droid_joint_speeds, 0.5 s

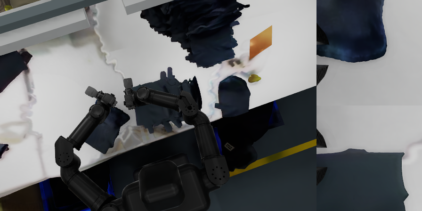R joints -78 -9 93 -61 -162 27 -74, 487 17 16, 0 -1 -100, -16 -99 1, 28. L joints 96 146 82 -84 167 -5 77, 533 154 47, 8 7 -99, 67 -74 0, 30. Camera 194 -37 1432, 17 -6 -98, -33 -94 0

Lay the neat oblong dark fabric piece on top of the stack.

[-0.01, -0.01, -0.01, -0.04, -0.01, -0.02, -0.03, 0.68, 0.06, 0.05, 0.09, 0.23, -0.05, 0.08, 0.00, 0.68]
